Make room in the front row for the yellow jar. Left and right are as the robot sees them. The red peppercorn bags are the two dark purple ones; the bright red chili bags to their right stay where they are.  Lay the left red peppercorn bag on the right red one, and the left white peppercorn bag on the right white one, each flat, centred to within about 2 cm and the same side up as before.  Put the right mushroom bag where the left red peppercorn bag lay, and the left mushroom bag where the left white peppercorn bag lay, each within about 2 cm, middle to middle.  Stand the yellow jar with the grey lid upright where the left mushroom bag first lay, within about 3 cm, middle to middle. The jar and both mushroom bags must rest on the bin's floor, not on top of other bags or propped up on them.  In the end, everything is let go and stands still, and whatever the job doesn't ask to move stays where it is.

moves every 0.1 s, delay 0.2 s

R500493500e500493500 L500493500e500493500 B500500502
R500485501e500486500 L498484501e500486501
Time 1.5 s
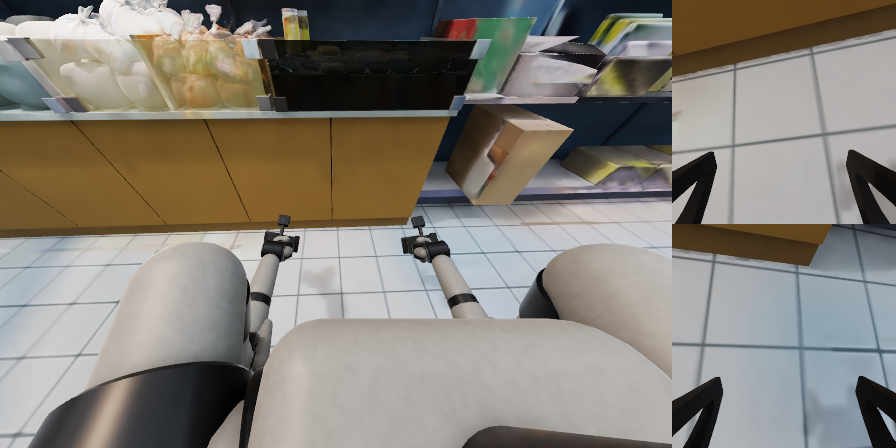C546 R586661382515568572597477502089e575604267 L443660383487567573598521498089e454604267

R500479501e500480500 L499478501e500480501
R500478500e500478500 L499477501e500478501
R500477500e500478500 L499477501e500478501
R501477500e500478500 L499477501e500478500
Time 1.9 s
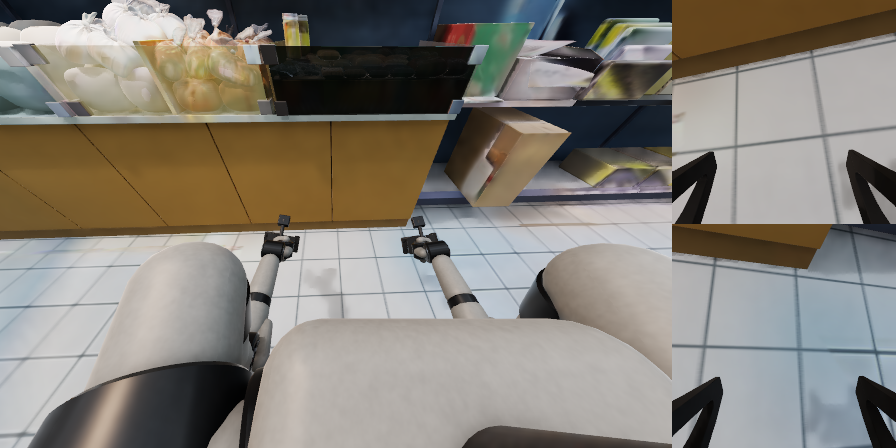C546 R588659381514568572597477502089e577603265 L445659381487567573598521498089e456602265

R501477500e500478500 L499477500e500478500
R500478500e500478500 L499476500e500478500
R500477501e500478501 L499477501e500478500
R500477501e500478500 L499477501e500478501
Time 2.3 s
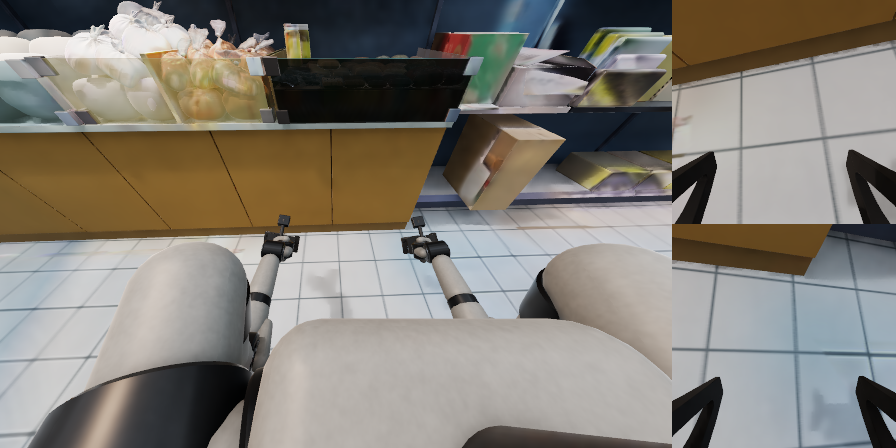C546 R586660381513568572597477504089e577604265 L443660379486567573598521500089e456604263

R500477501e500478500 L499477500e500478500
R500477500e500477500 L499477500e500477500
R500477500e500477500 L499477500e500477501
R500477500e500478500 L499476501e500477501
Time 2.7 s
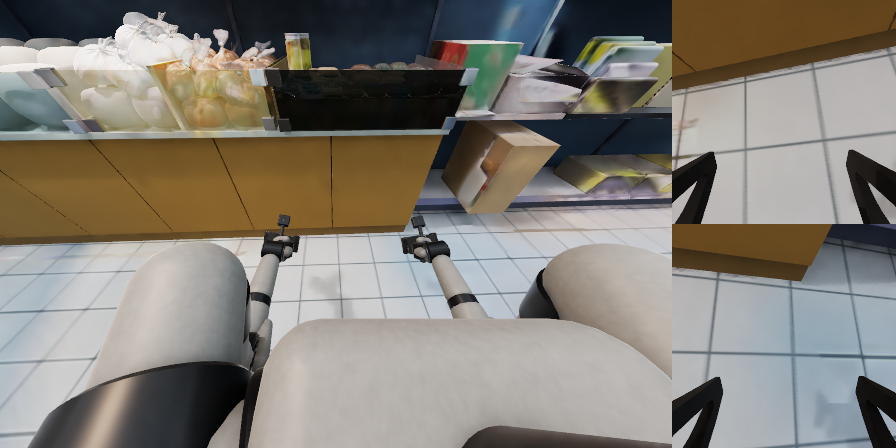C546 R586658379515568572597477502089e575601264 L442657380487567573598521498089e454601264

R500477501e500478500 L499476501e500478501
R501477500e500478500 L499477501e500478500
R500477500e500478500 L499477500e500478500
R500478500e500478500 L499477500e500478500
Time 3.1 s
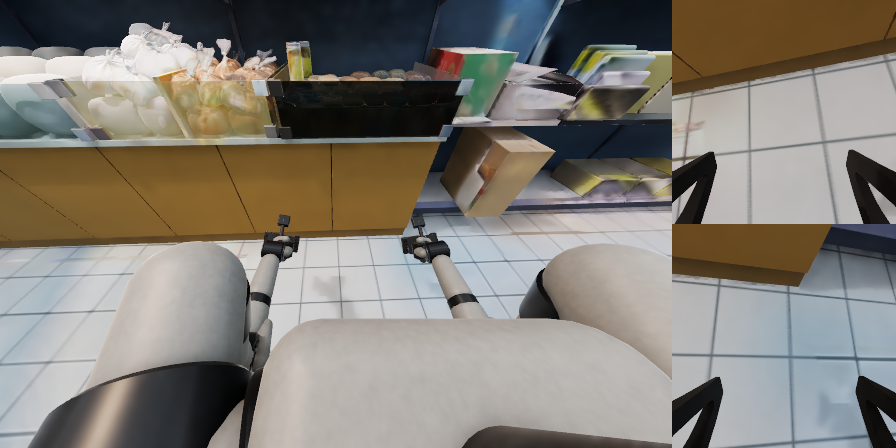C545 R587659384514568572597477503089e577602268 L443658383487567573598521499089e456602267

R500477500e500478500 L499477500e500478500
R501477500e500478500 L499477501e500478501
R501477501e500477500 L499477501e500477501
R500477501e500477500 L499476501e500477501
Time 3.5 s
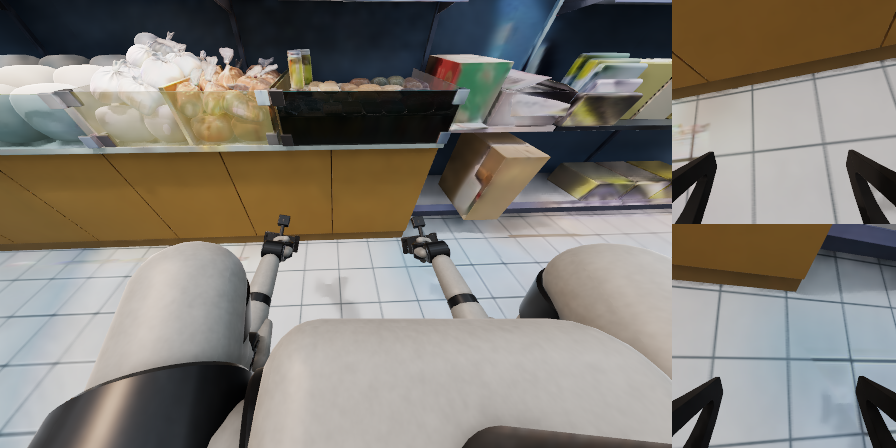C546 R586658381514568572597477502089e575602266 L443658382487567573598521498089e454602266

R500477500e500478500 L499476501e500478500
R500478500e500478500 L499476501e500478500
R500478500e500478500 L499477500e500478500
R500477500e500478500 L499477500e500478500
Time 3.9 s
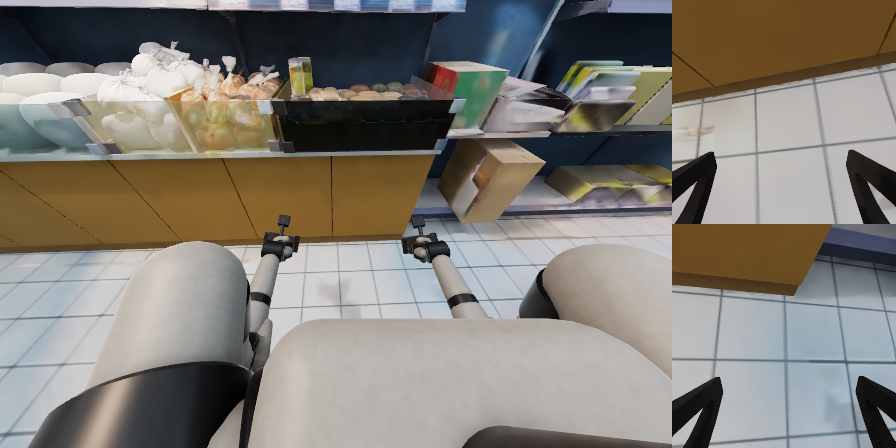C546 R584658379515568572597477502089e573601264 L441657380487567573598521498089e452601264

R501477500e500478500 L499477501e500477501
R501478500e500477500 L499477501e500477501
R500477500e500478500 L499476501e501478500
R500477500e500478500 L500476501e501478500
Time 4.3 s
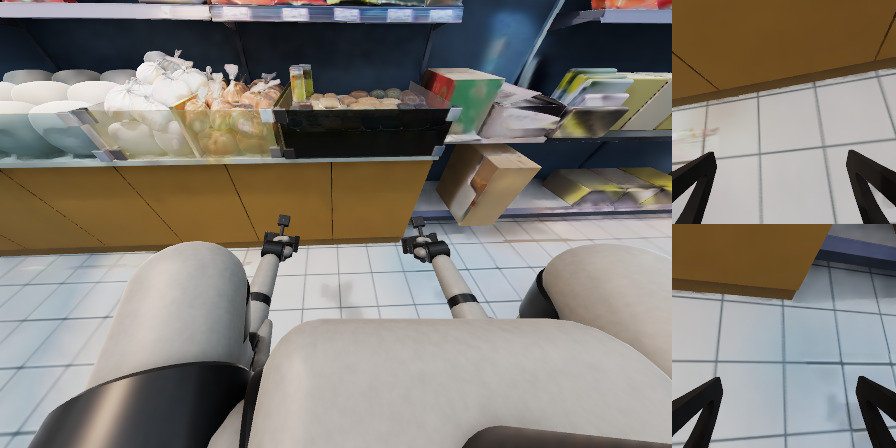C546 R586660381514568572597477502089e576603265 L443659381487567573598521498089e455603265

R500478500e500478500 L500477500e500478500
R500477501e500477500 L499477500e500477500
R501477500e500478500 L498477500e500477500
R500477500e500478500 L498476501e500478501
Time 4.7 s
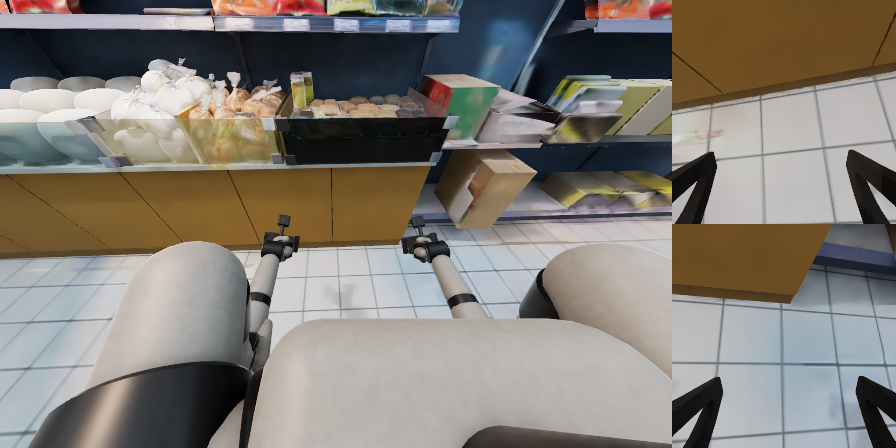C545 R589655383515568572597477502089e578599268 L446655384488567573598521498089e457598268

R500478500e500478500 L498476501e500478501
R500477501e500478500 L499477501e500478501
R501477500e500478500 L499477500e500478501
R501478500e500478500 L499477500e500478500
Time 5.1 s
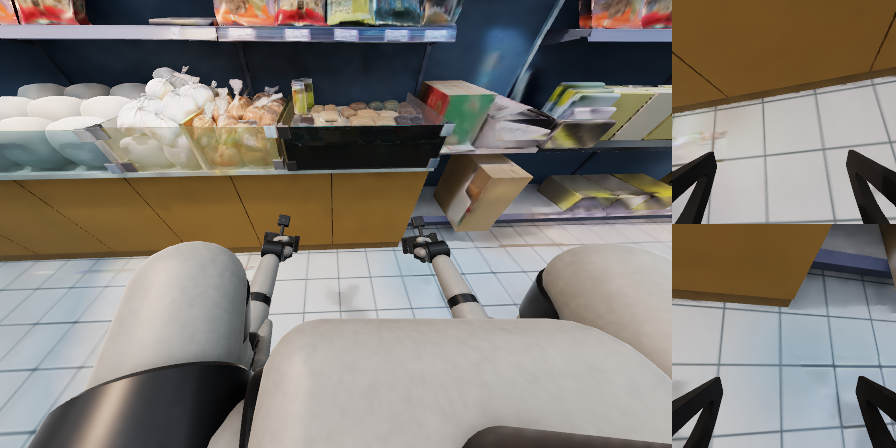C545 R587660383514568572597477503089e576603267 L443659383487567573598521498089e455603267

R500478500e500477500 L499477500e500477501
R500477500e500477500 L499477501e500477501
R500477500e500478500 L499476501e500477501
R500477501e500478500 L499476501e500478500
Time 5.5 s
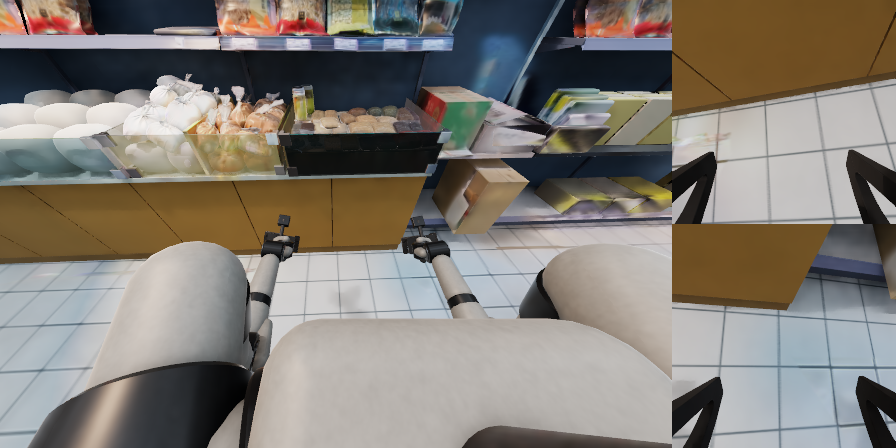C546 R587662379515568572597477501089e574606264 L443662381488567573598521497089e453606265

R501477500e500478500 L499477501e500478500
R501477500e500478500 L499477500e500478500
R500478500e500478500 L499476501e500478500
R500478500e500478500 L499477501e500478500
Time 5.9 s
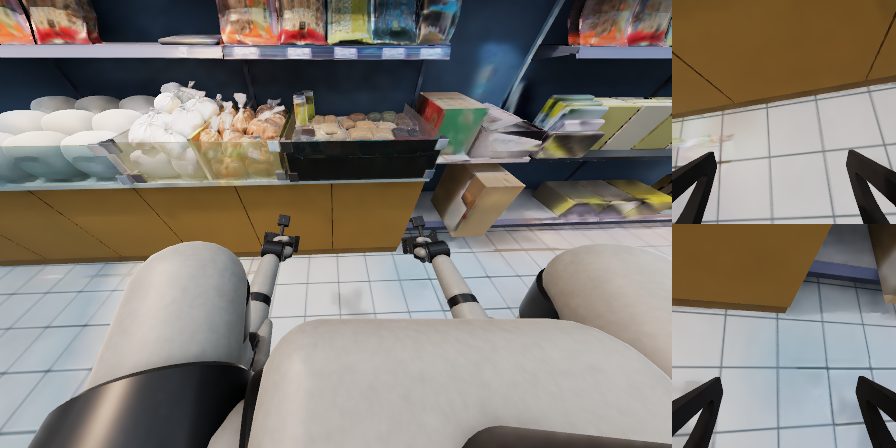C546 R590664379515568572597477502089e579608264 L447664380488567573598521498089e458607264

R500478500e500478500 L498477500e500478500
R501478500e500477500 L498477500e500477500
R501477500e500477500 L499477500e500477501
R500477500e500478500 L499476501e500477501
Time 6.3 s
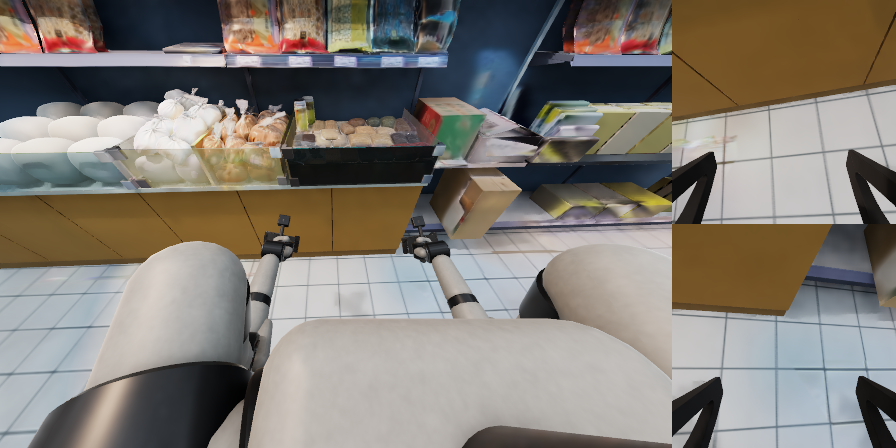C546 R587658378516568572597477501089e574602263 L444658381488567573598521497089e453602264

R500477501e500478500 L499476501e500478501
R500477501e500478500 L499476501e500478501
R500477500e500478500 L499477501e500478501
R500477500e500478500 L499477501e500478501
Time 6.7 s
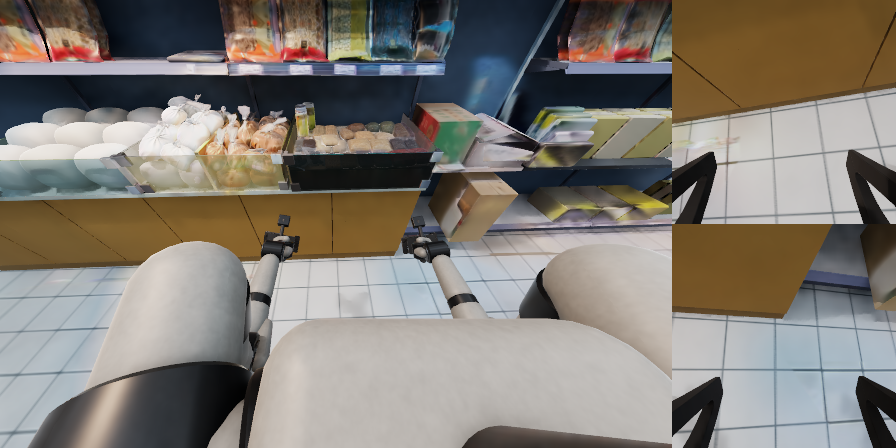C545 R586659384514568572597477503089e576602269 L443658383486567573598521499089e455602267

R500478500e500478500 L499476501e500478500
R500478500e500478500 L499476500e500478500
R500477500e500477500 L499477500e500478500
R501483500e500483500 L499483500e500483501
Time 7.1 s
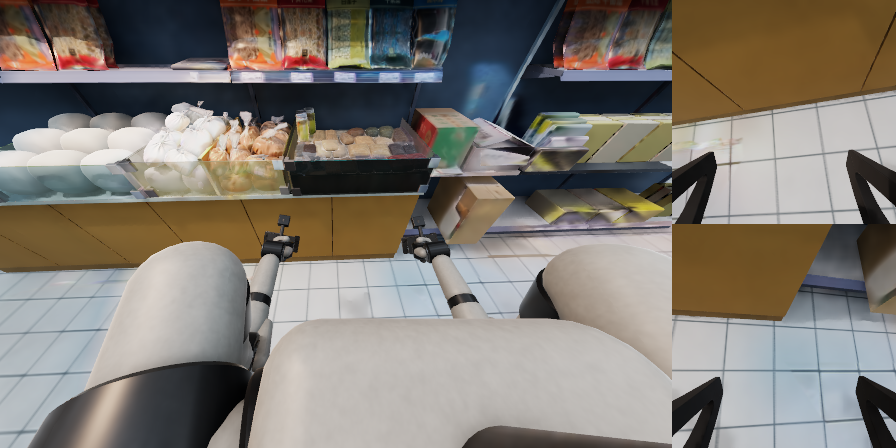C546 R589660380514568572597477503089e578604265 L446660380487567573598521499089e458604264

R501490500e500491500 L499490501e500490501
R500496501e500496500 L499496501e501496501
R500497501e500497500 L499498500e501497500
R501498500e500498500 L499498500e500498500
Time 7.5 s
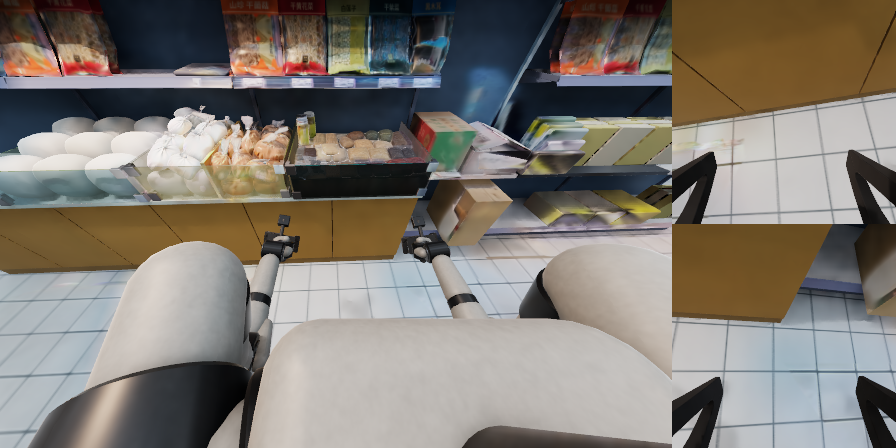C545 R587658383514568572597477503089e577602268 L444658382487567573598520499089e456601267

R501498500e500498500 L499498500e500498501
R500498500 L499498500
R500498500 L500498500
R500498500
R500497501
R500497501
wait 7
R500492500e500492500 L500492500e500492500
R500485500e500485500 L500485500e500485500
R500480500e500480500 L500480500e500479500
R500478500e500478500 L499478500e500478500
R500478500e500478500 L500478500e500478500
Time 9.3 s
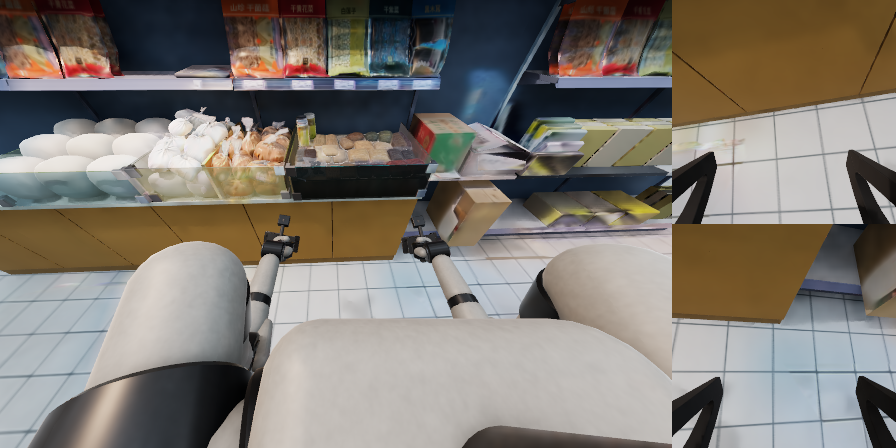C545 R587657383514568572597477503089e577601268 L444657382486567573598521499089e456601267

R500478500e500478500 L501478500e500478500
R500478500e500478500 L500478500e500477500
R500478499e500478500 L500478500e500477500
R501478499e500478500 L500478500e500477500
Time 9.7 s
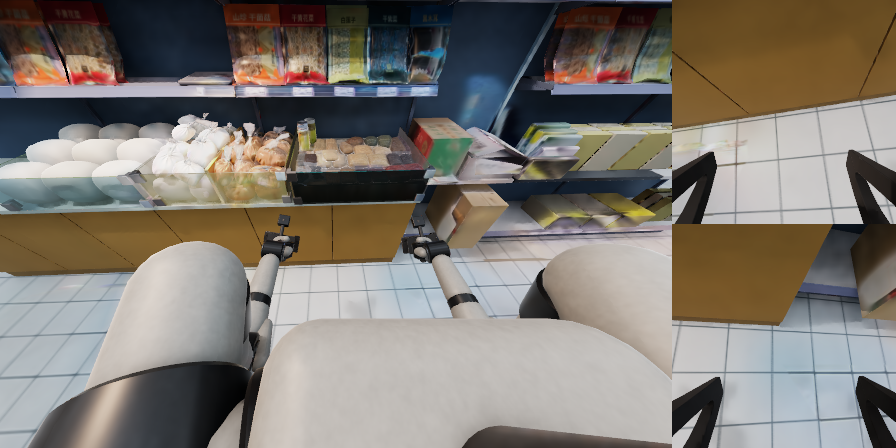C546 R591656383515568572597477502089e580600268 L448656384487567573598521498089e459600268

R501478500e500478500 L500478500e500478500
R500478500e500478500 L500479500e500478500
R500478500e500478500 L500478500e500478500
R500478500e500478500 L500478500e500478500
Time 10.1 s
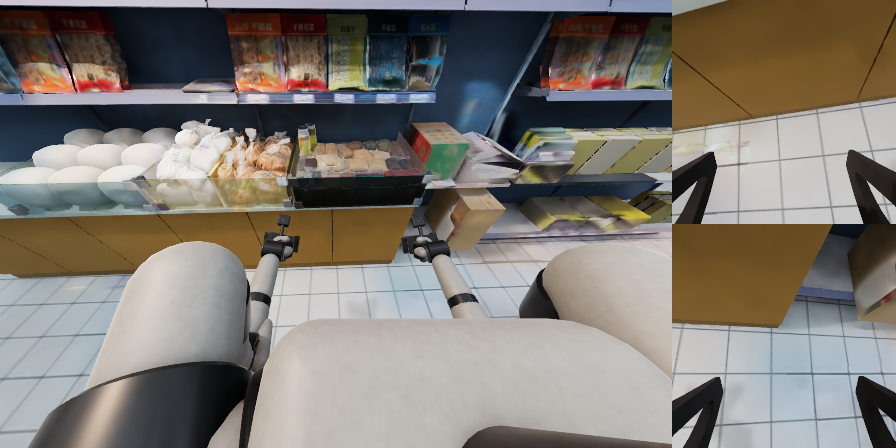C546 R587659378515568572597477502089e576603263 L444659380488567573598521497089e455603264

R500478501e500477500 L501479500e500478500
R500478500e500477500 L501478500e500478500
R501478500e500478500 L500478500e500478500
R501478500e500478500 L500478500e500478500
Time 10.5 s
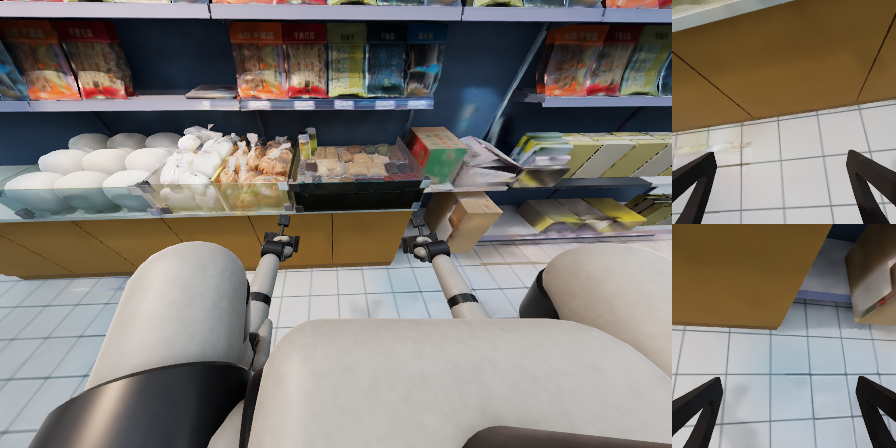C546 R587660380515568572597477501089e575604265 L444660382488567573598521497089e454604266

R500479500e500478500 L500479500e500478500
R500479499e500478500 L500478500e500478500
R501478499e500477500 L500478500e500477500
R501478500e500477500 L501479500e500477500
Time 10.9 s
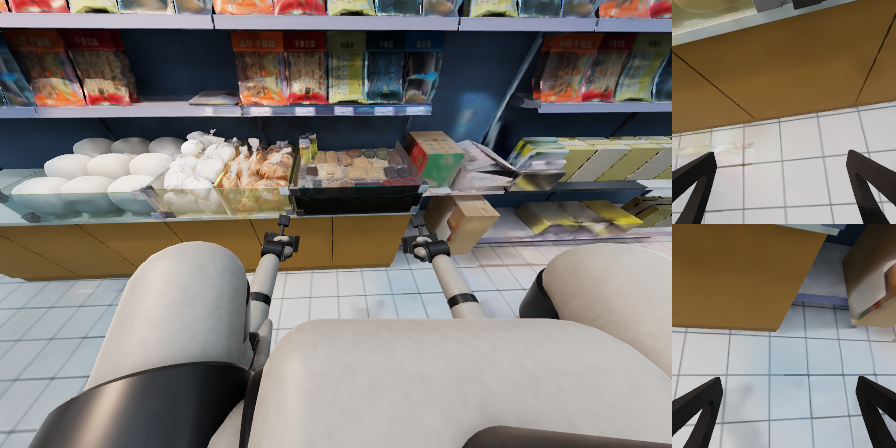C546 R591664381515568572597477501089e579608266 L448664383488567573598521497089e458608267

R500480501e500480500 L501481500e500481500
R500488500e500488500 L500488500e500488500
R501495500e499493500 L500495500e501493500
Re499495500 Le501495500
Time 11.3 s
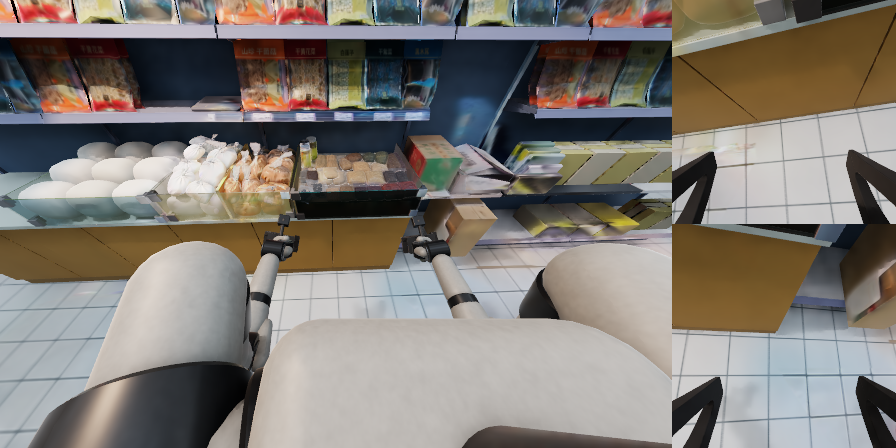C546 R583659381515568572597477502089e572604265 L440659381487567573598521498089e451603265

Re499495500 Le501495500
Re499495500 Le501495500
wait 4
R486494496498500502482 L511491495497500498486
R472489494496500503482 L522484490495499496486
R463483496497500503492 L528477490495499495493
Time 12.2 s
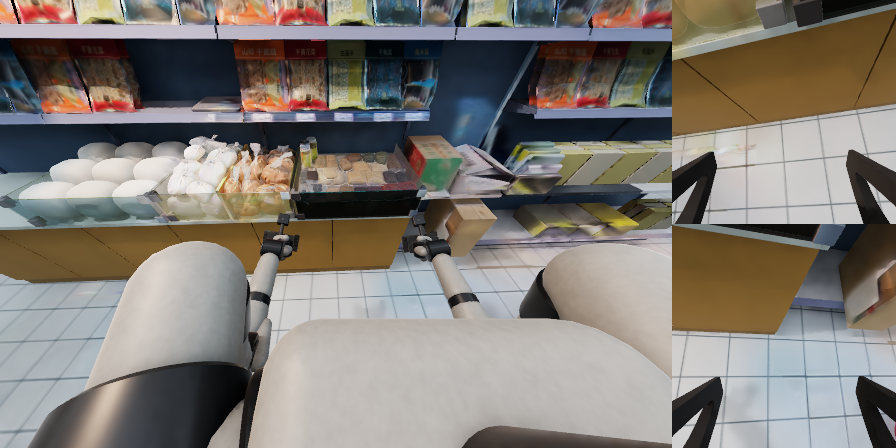C546 R583658380515569571597477502084e572604265 L440658381487568572598520498086e451603265

R473488498498500503500 L518485492496499497500
R474490496498500503500e481505499 L520487492496500496500
R470489493496500503500e476505499 L524484489495499495500e518505498
R461485494496500505500 L529480489495499495500e524506499
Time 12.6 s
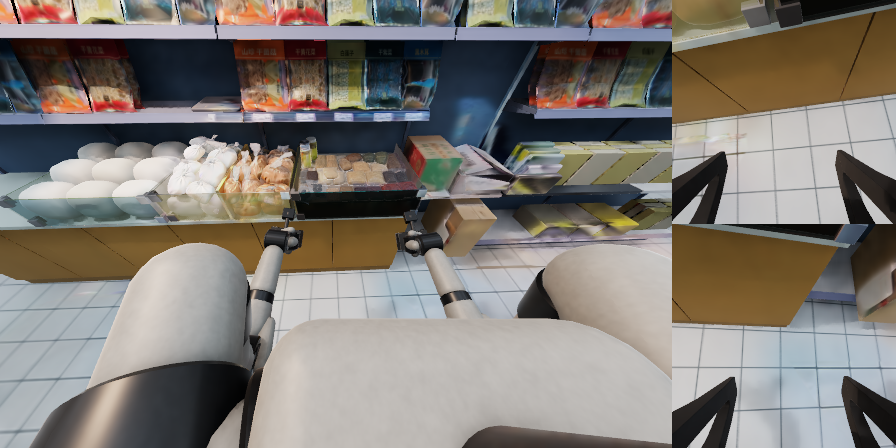C546 R572654378513572568598479503070e569605265 L448651377489573567599516498074e453604264

R472488498498500504500 L522484495497499496500
R476487498499501503500 L520486493496500496500
R472487495497501503500 L522483490495499496500
R463484494496500504500 L528476491496499495500
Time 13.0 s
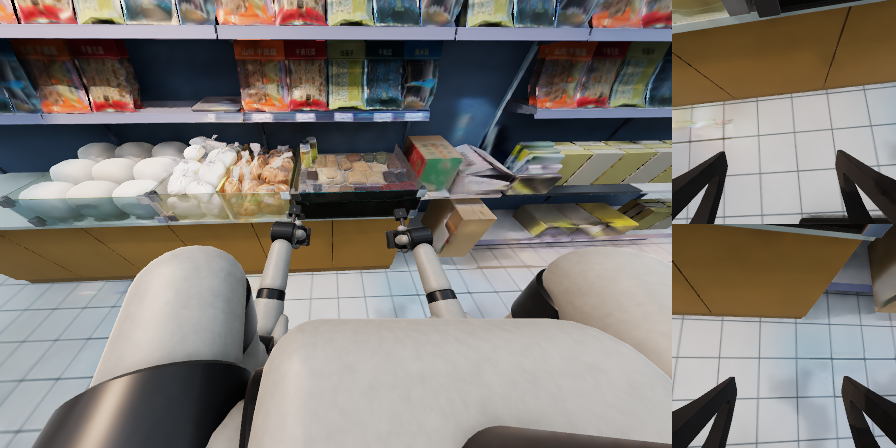C546 R561650376509576564599485504070e561606265 L457646373493579561599510498074e459606264

R473487498498500503500e474500502 L521483494497499495500
R477487498498501503500e473500502 L519484494497499496500
R469488494496500504500 L522482491495499496500
R462484494496500505500 L530476491495499494500e530497509
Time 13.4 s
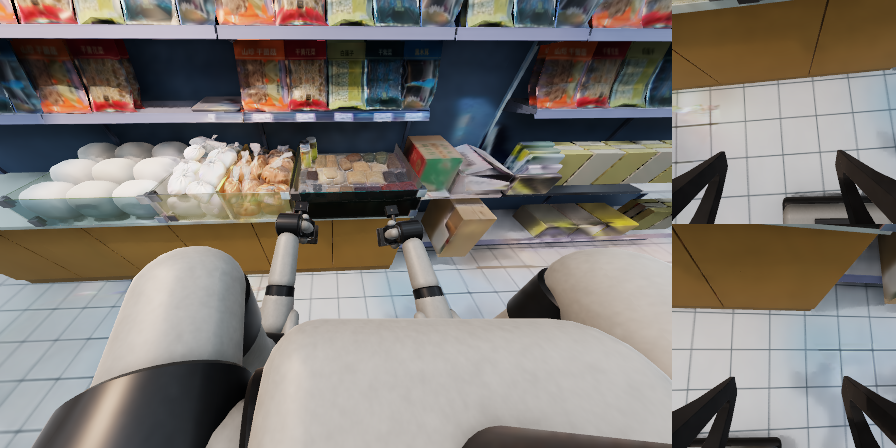C546 R551646374508580560599487504070e554607267 L465640369496583555600505499074e465606266

R475486498499501503500 L520482495497499495500e519497507
R477487498499501503500 L509490500500499497500
R473487494496501502500e471494503 L499498500
R466484494496500503500e466492504 L496499500
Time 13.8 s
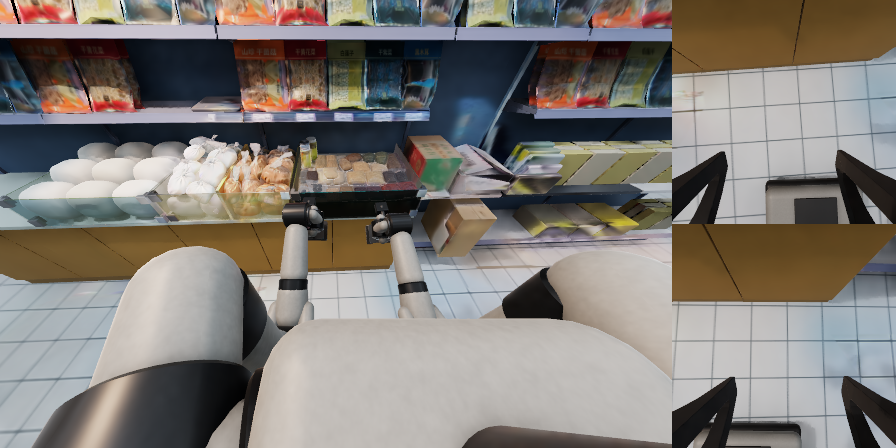C546 R539642371503583555600493504070e545606268 L475633366502586550600499499074e472606268

R471485499499500505500 L496499500
R479489498499500504500 L496499500
R483492496497501503500 L496499500
R485492497498501502500 L497499501
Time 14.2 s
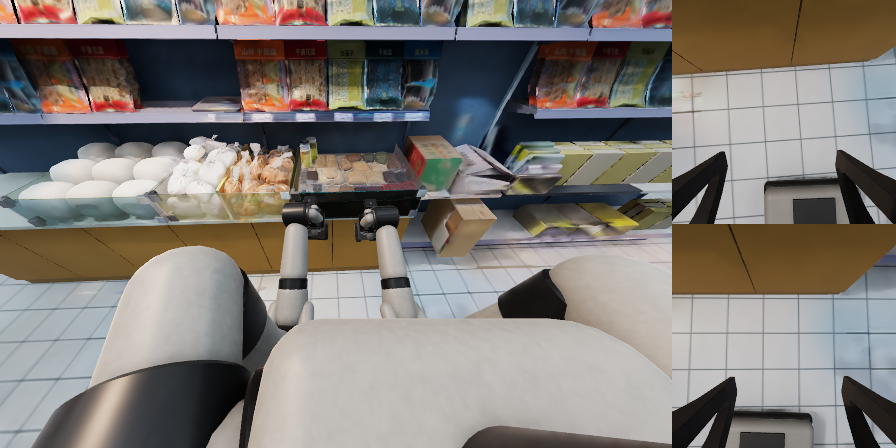C546 R527638369500586552600496505070e536604269 L475633366502586551600499499074e472606268

R485490500499500501500
R489494498498500500500e484493501
R491496498e485494500
R488497498499500503500
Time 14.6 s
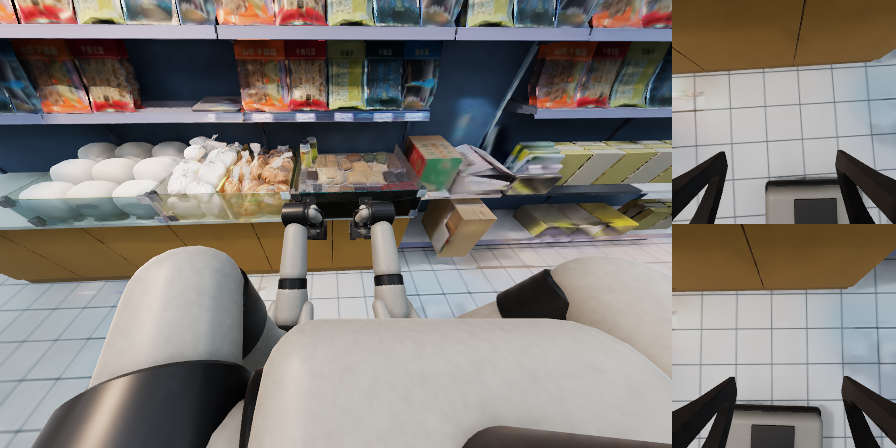C546 R523635368500587549600498504070e531603270 L474633366501586551600499500074e472606268

R490498498
R491498498
R490496498498500501500
R493497499
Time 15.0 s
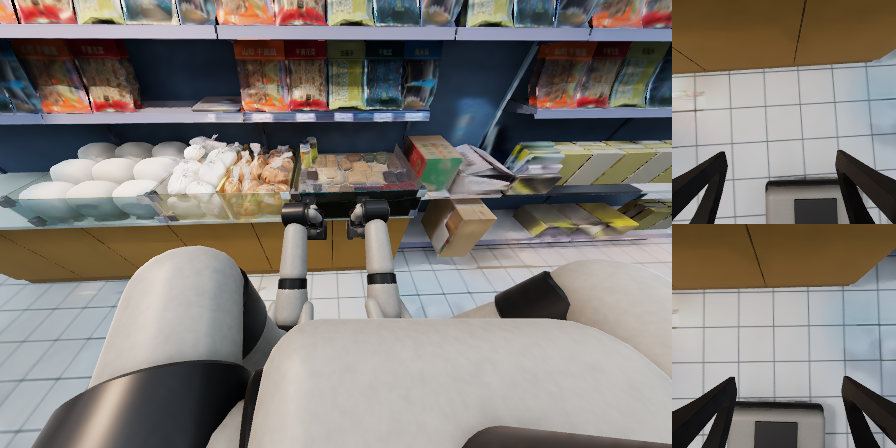C546 R520634367498587548600500504070e528601270 L474633366501586551600499500074e472606268

R497497500
hold
hold
hold
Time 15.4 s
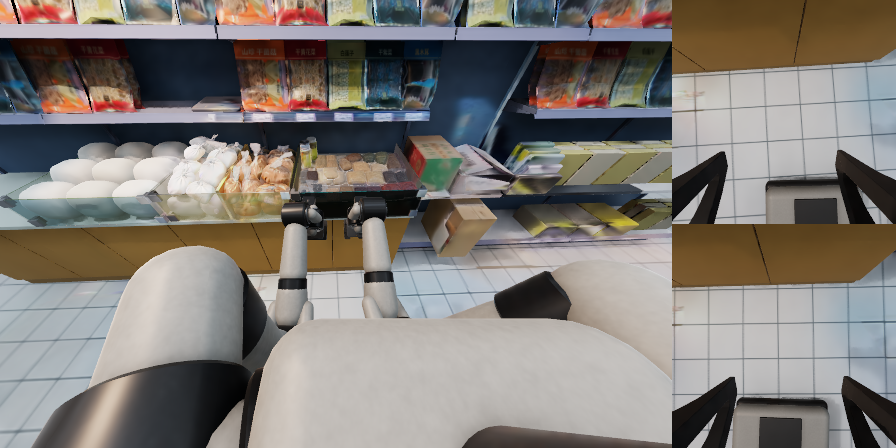C546 R518633367497588547600501504070e526601271 L474633366501586551600499500074e472606269

hold
B505499501
B509497501
B514496501
B517495501
B518494501
B519494501
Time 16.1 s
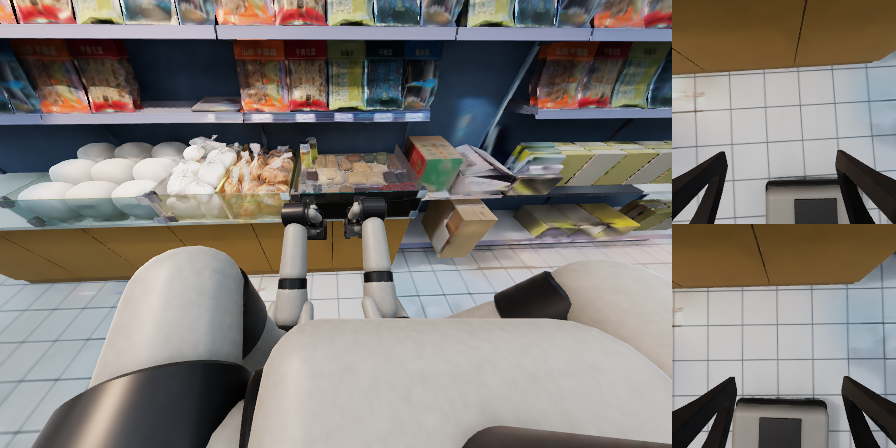C545 R523632370497588547600501505070e533599273 L480632368500586551600499501074e478605271

B519494501
B519494501
B518494501
B518494501
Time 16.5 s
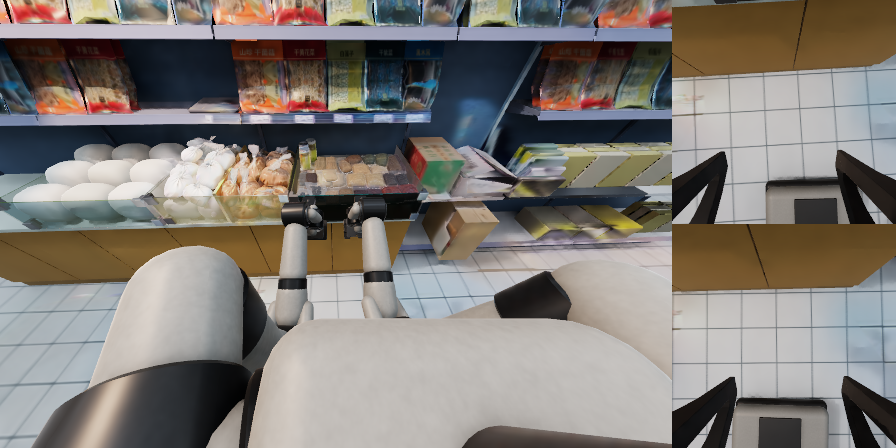C546 R523634368498588547600500504070e532602272 L480634367501586551600499500074e477607270

B518494502
B518495502
B518495501
B518495501
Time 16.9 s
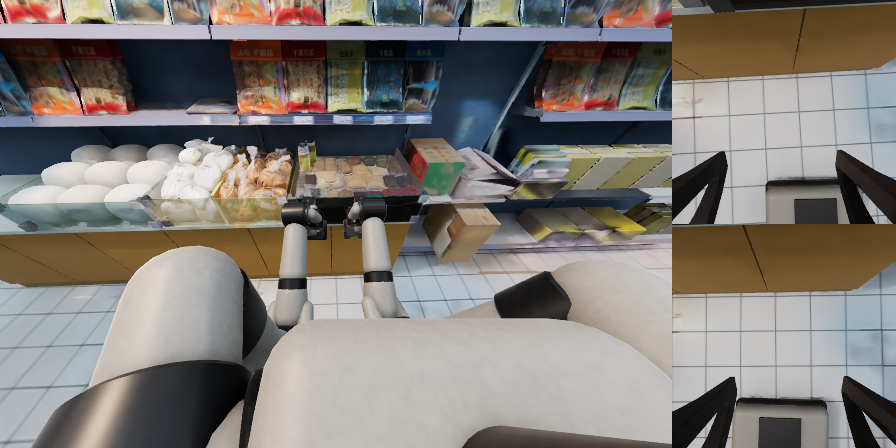C546 R522635365498588547600500504070e531603269 L478635364501586551600499500074e476608267

B518494501
B519494501
B519494501
B519494501
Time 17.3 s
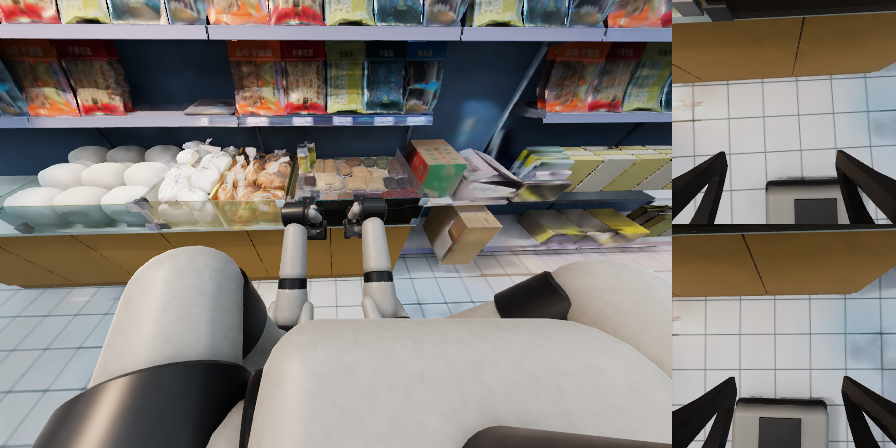C545 R521632368498588547600500503070e528600272 L477632368501586551600499499074e474605271

B519494502
B518494502
B518494501
B518494501
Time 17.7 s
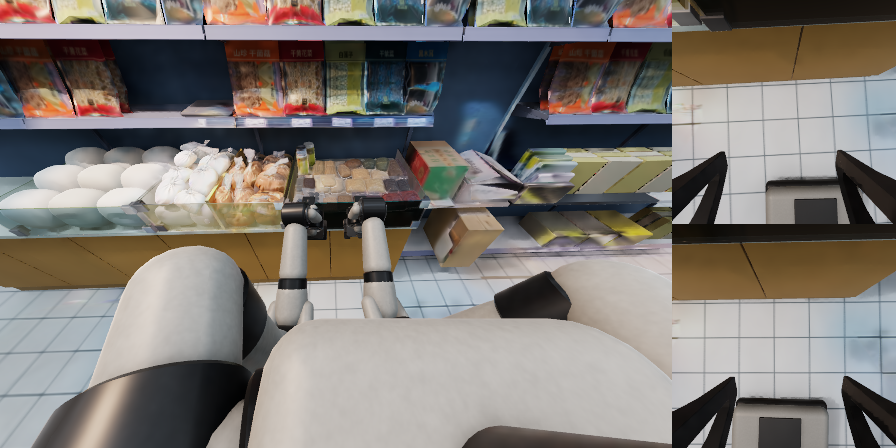C547 R522636365498588547600500504070e531603269 L479636364500586551600499500074e477609267

B518494501
B518494501
B518494501
B519494501
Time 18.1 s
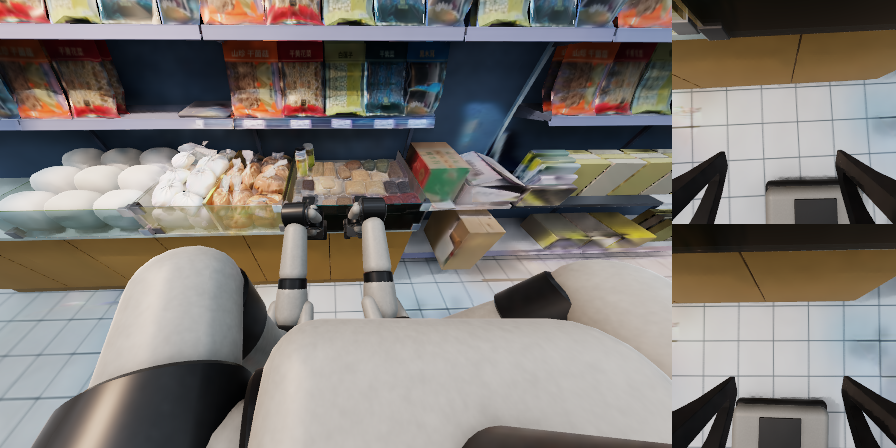C546 R520635366498588547600500504070e529602269 L477634365501586551600499500074e474608267

B519494501
B519495501
B518495502
B518495502
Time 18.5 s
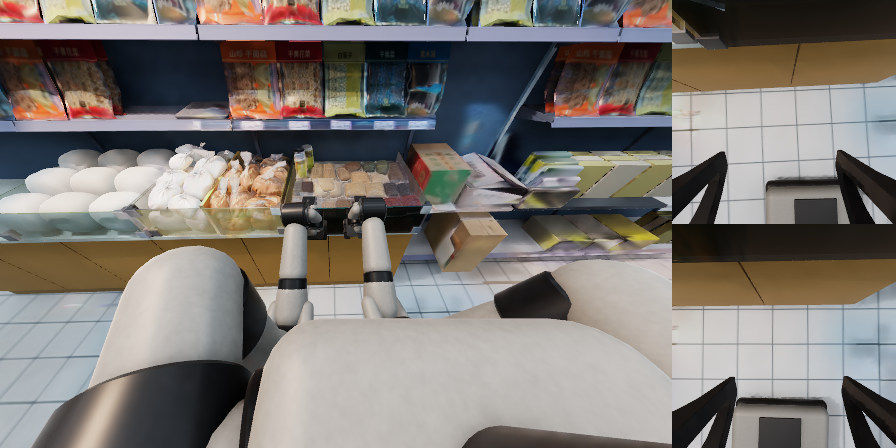C545 R521632370498588547600500504070e530599273 L478632369501586551600499500074e475605271

B518494501
B518494501
B519494501
B519494501
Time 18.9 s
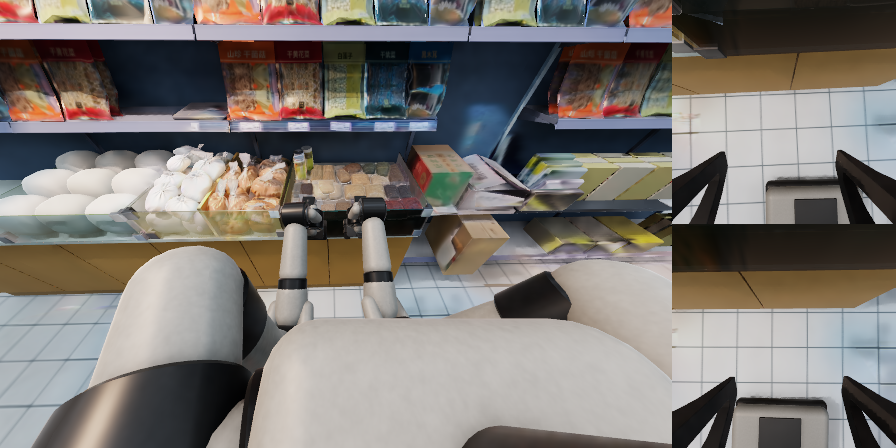C547 R521637369498588547600500503070e529604272 L477637368501586551600499500074e474610271

B518494501
B518494501
B518494501
B518494502
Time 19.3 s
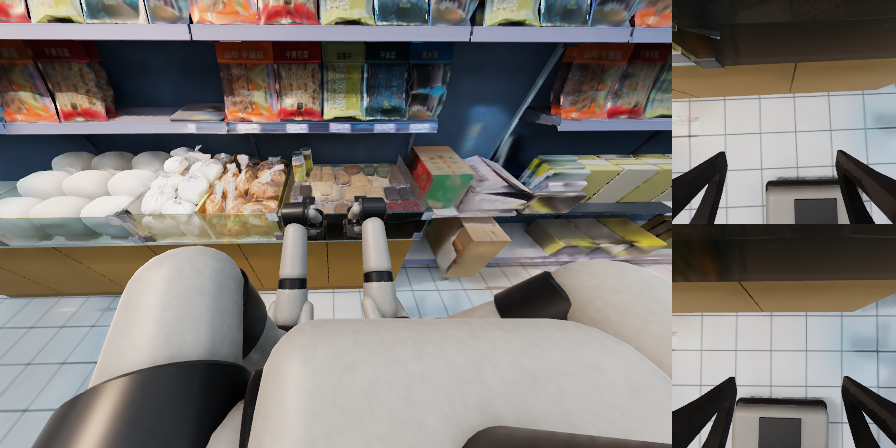C545 R523632367498588547600500504070e531599271 L479632366501586551600499500074e477605269

B519494502
B519494501
B519494501
B518494501
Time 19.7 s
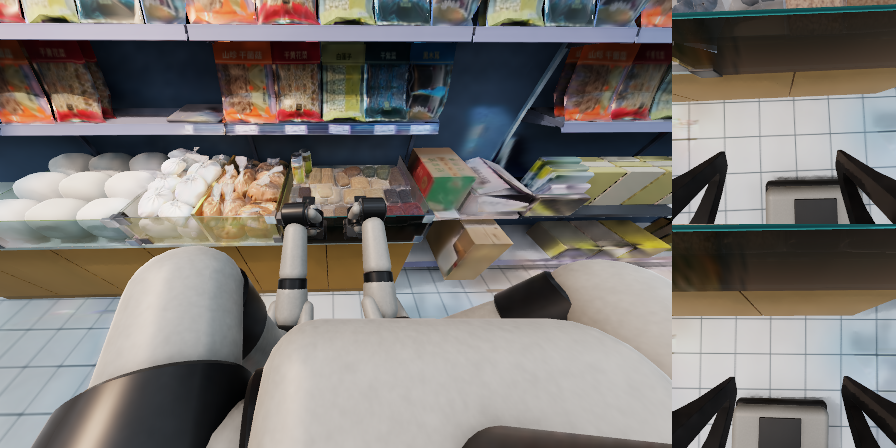C546 R518632372498588547600500504070e527600276 L475632371500586551600499500074e472605274

B518494501
B518494501
B518495501
B518495501
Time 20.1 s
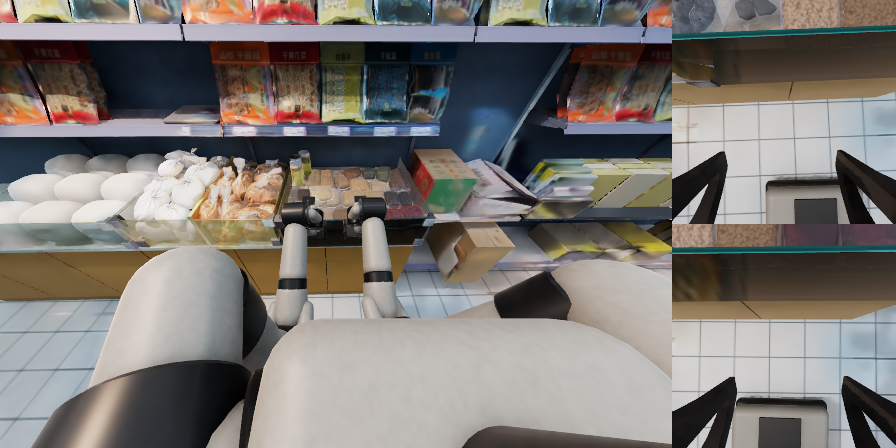C546 R522634368498588547600500503070e529601272 L478634368501586551600499499074e475607270

B518495501
B518494502
B519494501
B519494501
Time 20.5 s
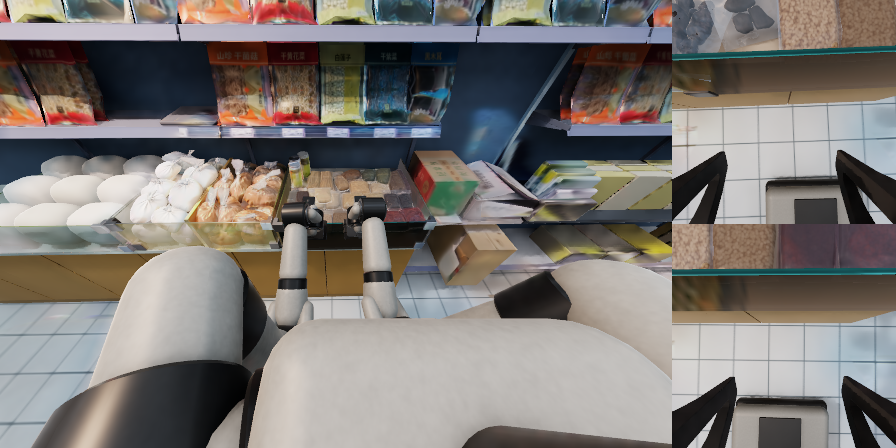C546 R523634367498588547600500503070e531602270 L480634366501586551600499499074e476607269

B519494501
B519494501
B518494501
B518494502
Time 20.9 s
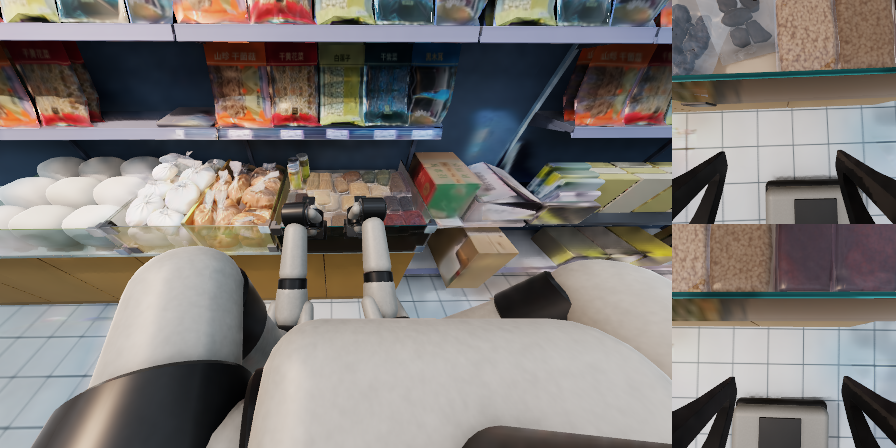C546 R521635367498588547600500504070e529602270 L477634366501586551600499500074e475607268

B518494501
B518494501
B518494501
B518494501
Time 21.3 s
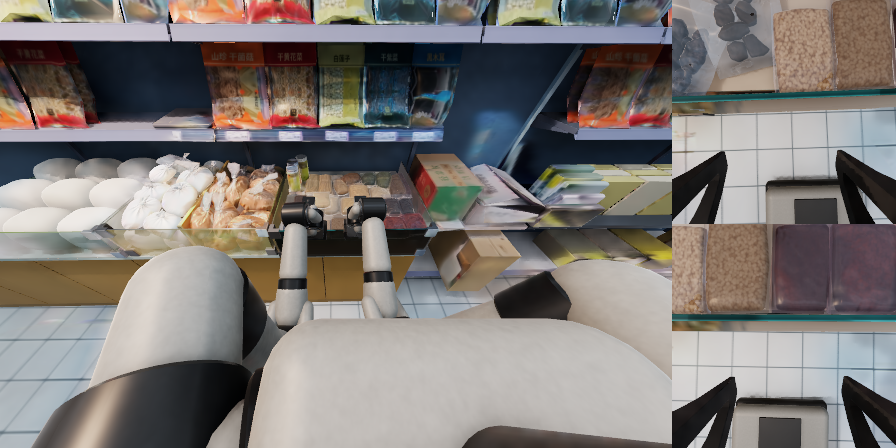C545 R521634368498588547600500504070e529601272 L478634368501586551600499500074e475607270

B518494502
B518494502
B519495501
B519495501
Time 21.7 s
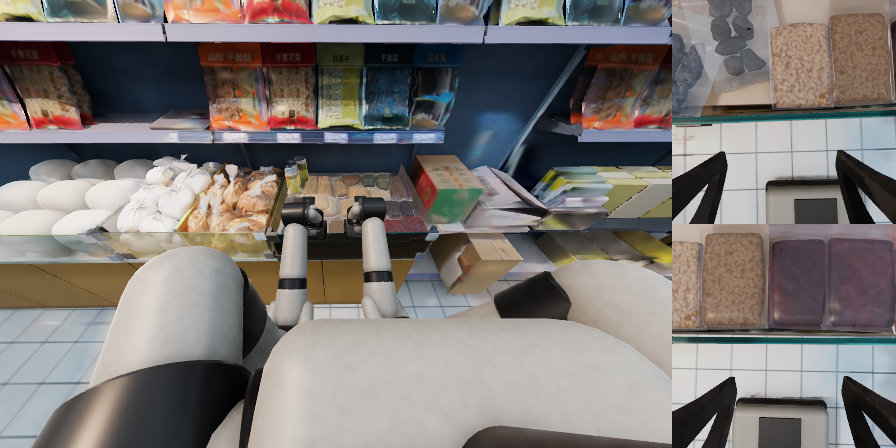C546 R522634364498588547600500504070e530601268 L478634364501586551600499500074e476607266

B519495501
B519494501
B518494501
B518494501
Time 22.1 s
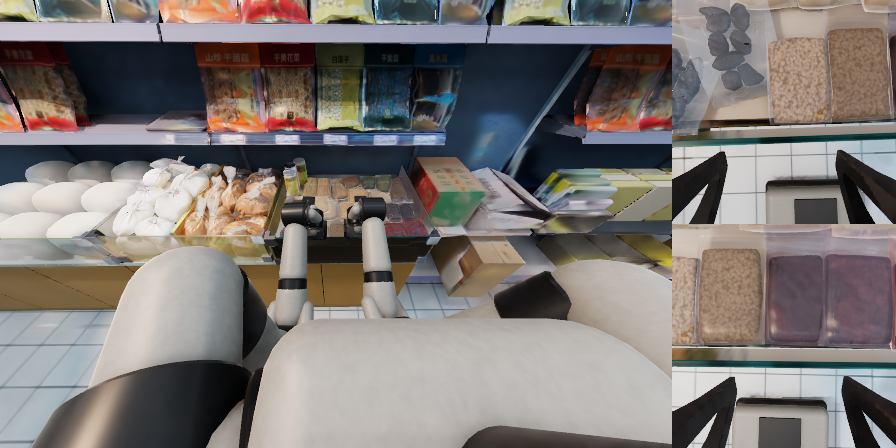C545 R519632368498588547600500504070e527599272 L476632367501586551600499500074e473605270

B518494501
B518494502
B518494502
B518494501
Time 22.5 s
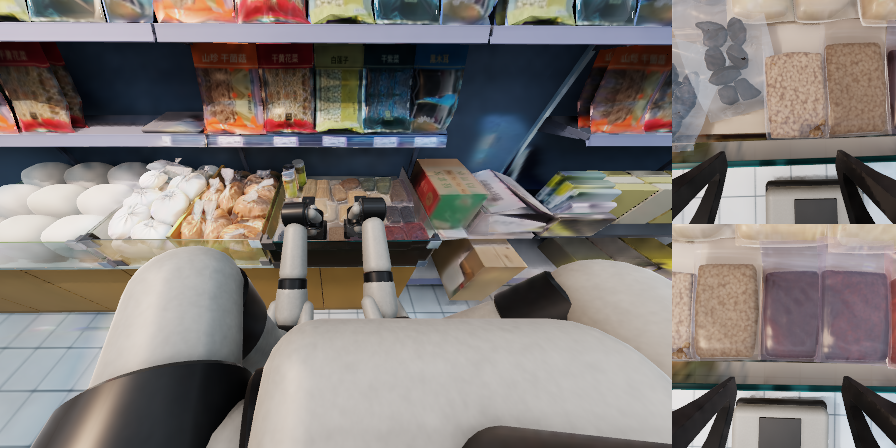C546 R527631368498588547600500504070e535598272 L483631367501586551600499500074e481604270

B518494501
B519494501
B519494501
B519494501
